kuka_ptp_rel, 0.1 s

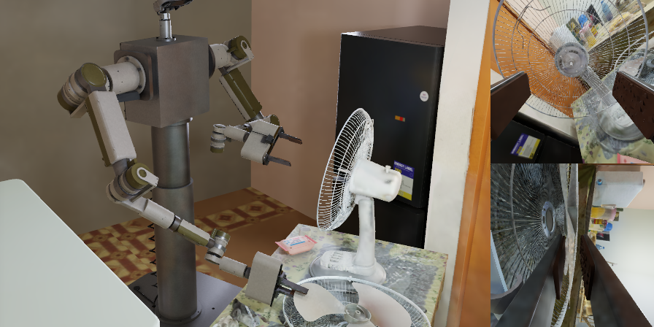R joints -53 76 -53 -66 45 41, 662 -182 100, 95 23 -20, 18 10 98, 14. L joints 63 71 -113 55 97 -45, 434 140 411, 99 8 -14, -3 -74 -67, 84. Camera 1333 -1477 1042, -53 78 -34, 83 56 0

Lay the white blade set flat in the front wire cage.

R: PTP_REL {A1 1.29, A2 -1.48, A3 -3.11, A4 6.01, A5 -1.56, A6 -4.99}
R: GRIP(25.8)
L: GRIP(84.0)
